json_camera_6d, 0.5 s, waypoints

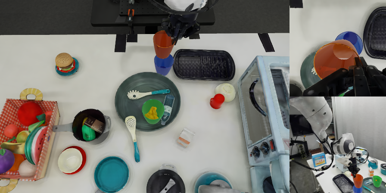R 103 -194 737, -15 46 87, 99 7 13, 4. Camera 756, -1 -45 -89
{"arm": {"position": [0.103, -0.194, 0.737], "rotation": [0.003, -0.882, 0.471, 0.988, 0.074, 0.134], "gripper": 0.004}}

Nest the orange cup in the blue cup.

{"arm": {"position": [0.110, -0.176, 0.762], "rotation": [-0.001, -0.876, 0.483, 0.989, 0.070, 0.128], "gripper": 0.000}}
